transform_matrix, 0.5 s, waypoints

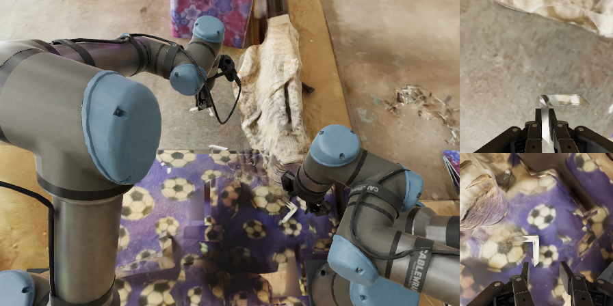R 216 -255 123, -5 -10 -99, -72 -69 10, 45. L 572 12 58, -1 6 -100, -90 -43 -2, 12. Camera -5 -1 872, 44 -9 -89, -4 -100 8
right matrix: 0.697 -0.715 -0.047 0.216 -0.716 -0.692 -0.098 -0.255 0.037 0.102 -0.994 0.123; gripper: 0.045
left matrix: 0.431 -0.902 -0.012 0.572 -0.900 -0.430 0.065 0.012 -0.063 -0.017 -0.998 0.058; gripper: 0.012

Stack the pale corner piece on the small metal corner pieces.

right matrix: 0.697 -0.715 -0.048 0.215 -0.716 -0.692 -0.098 -0.255 0.037 0.103 -0.994 0.123; gripper: 0.044
left matrix: 0.989 -0.135 -0.066 0.476 -0.130 -0.989 0.073 0.099 -0.075 -0.063 -0.995 0.063; gripper: 0.000
